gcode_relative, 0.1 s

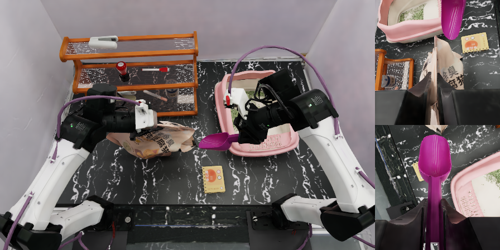R 183 -141 283, 16 61 -78, 95 -32 -5, 20. L 211 97 292, 18 -90 -39, -94 -5 -33, 6. Camera -166 10 934, 51 1 -86, 0 -100 -1

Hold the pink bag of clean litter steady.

T1 G91 G1 X0.1 Y2.5 Z-1.5 A-0.1 B-0.1 C-0.3 S0.0
T2 G91 G1 X0.0 Y0.0 Z0.0 A-0.1 B0.0 C-0.2 S0.0
